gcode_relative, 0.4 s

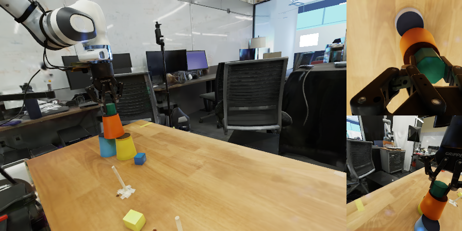R 505 185 192, -1 0 -100, 100 9 -1, 38. Camera 289 -464 331, 60 75 -29, 76 -64 -10

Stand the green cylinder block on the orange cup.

G91 G1 X0.2 Y-0.2 Z0.0 A0.0 B0.0 C0.0 S0.4
